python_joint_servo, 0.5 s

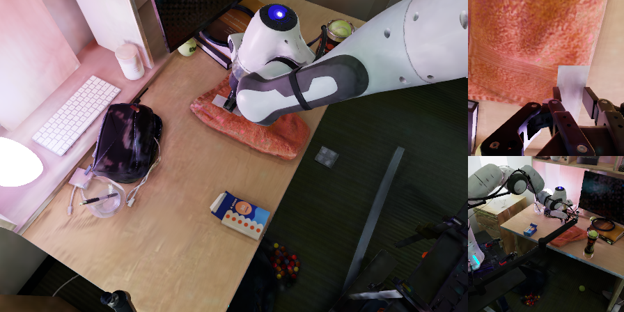R joints -6 62 5 -79 -2 156 -22, 782 -5 107, 26 6 -96, -31 95 -3, 33. Camera 413 351 804, 32 -32 -89, -69 -72 1
arm.servo_j([-0.099, 1.075, 0.094, -1.381, -0.036, 2.722, -0.385])
arm.gripper.move(0.033)

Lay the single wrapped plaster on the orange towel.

arm.servo_j([-0.108, 1.312, 0.079, -1.005, -0.006, 2.575, -0.328])
arm.gripper.move(0.013)
